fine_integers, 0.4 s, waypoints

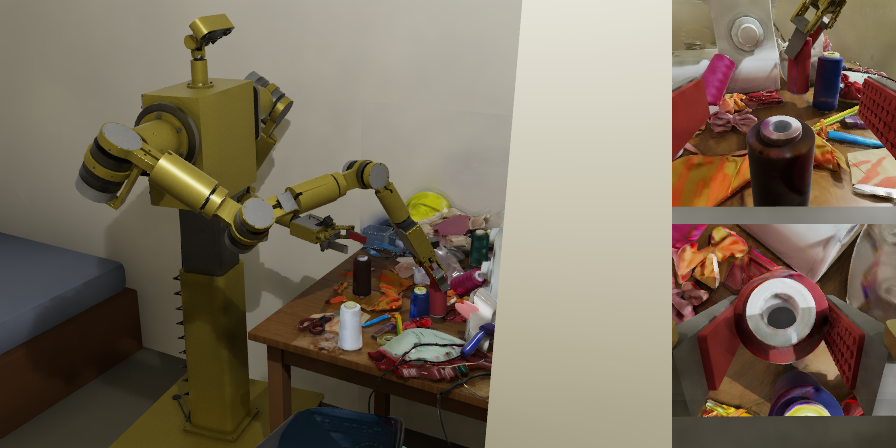R 662 -19 120, 38 35 -85, 66 -76 -1, 44. L 409 84 145, 96 -27 -10, -27 -96 1, 81. Camera 990 -1676 884, -32 88 -34, 94 34 0
66173,-1929,12026,-26694,-9908,-7398,4441,40945,8388,14527,21785,-2971,19671,8136

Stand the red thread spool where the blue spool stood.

65434,-1328,10512,-26166,-10927,-7273,3726,40931,8364,14529,21782,-2974,19668,8300
